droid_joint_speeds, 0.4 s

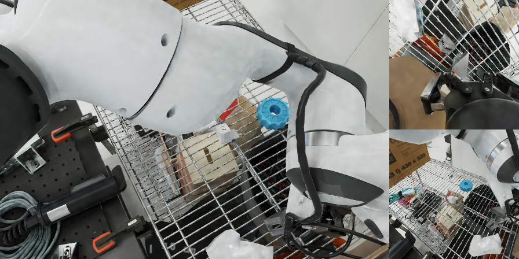R joints 2 70 -34 -66 41 126 6, 717 -252 53, 2 2 -100, 66 75 3, 76. Camera 425 -248 703, 18 37 -91, 90 -44 0

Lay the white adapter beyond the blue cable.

[0.30, -0.26, 0.01, -0.49, 0.02, 0.19, -0.25, 0.14]
